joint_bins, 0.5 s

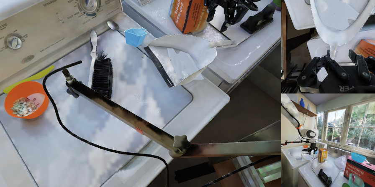R joints 32 -1 -7 -134 -1 128 101, 205 -431 131, -5 8 -100, 26 -96 -9, 54. Camera 566 -62 533, -13 -44 -89, -96 28 0

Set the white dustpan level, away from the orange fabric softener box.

124 127 124 126 127 127 131 166
